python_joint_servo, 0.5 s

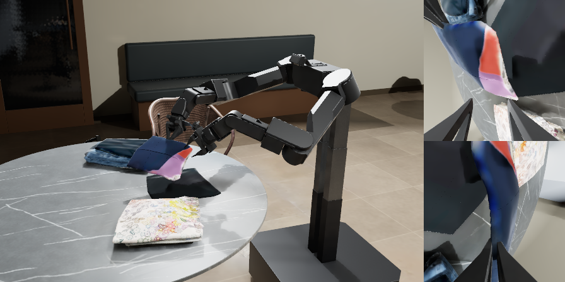R joints -72 13 63 -58 44 50 -18, 781 -22 184, 53 51 -68, 41 55 73, 5. L joints 60 -28 -46 79 -38 -60 7, 730 131 185, 60 -47 -64, -50 40 -76, 43. Torso joints 80. Base. Camera 1163 1753 837, -29 -89 -34, -95 31 0
right.servo_j([-1.254, 0.233, 1.091, -1.008, 0.767, 0.869, -0.306])
right.gripper.move(0.005)
left.servo_j([1.041, -0.494, -0.801, 1.387, -0.668, -1.045, 0.123])
left.gripper.move(0.043)
torso.move(0.080)
base.move(0.000, 0.000, 0.000)

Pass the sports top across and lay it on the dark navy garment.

right.servo_j([-1.220, 0.305, 1.036, -1.056, 0.741, 0.834, -0.247])
right.gripper.move(0.000)
left.servo_j([0.997, -0.551, -0.767, 1.424, -0.655, -1.014, 0.109])
left.gripper.move(0.049)
